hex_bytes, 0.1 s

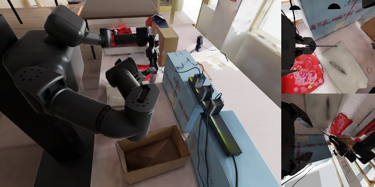R 58 586 688, 54 55 63, 66 -75 9, 108. L 107 697 889, 14 94 -32, -91 25 33, 8. Camera 788, 0 72 69, 100 0 0

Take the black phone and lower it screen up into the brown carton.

8207F87A3765853750000800800800800800800FFF
